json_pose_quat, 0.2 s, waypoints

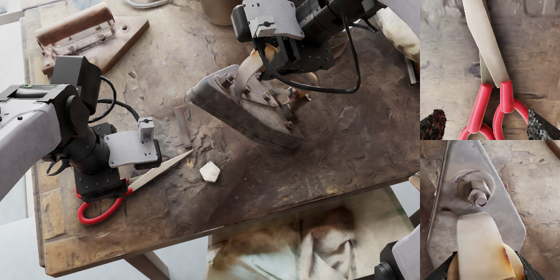R 331 -136 193, 15 58 -80, 99 -4 16, 39. L 287 132 45, 2 -9 -100, -100 0 -2, 65. Camera -21 -6 715, 44 -4 -90, -25 -97 -8
{"right": {"position": [0.331, -0.136, 0.193], "rotation": [0.157, -0.670, -0.673, -0.272], "gripper": 0.039}, "left": {"position": [0.287, 0.132, 0.045], "rotation": [0.026, 0.707, -0.705, 0.041], "gripper": 0.065}}

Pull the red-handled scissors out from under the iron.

{"right": {"position": [0.346, -0.146, 0.180], "rotation": [0.157, -0.681, -0.660, -0.274], "gripper": 0.000}, "left": {"position": [0.281, 0.131, 0.024], "rotation": [0.033, 0.698, -0.715, 0.025], "gripper": 0.064}}
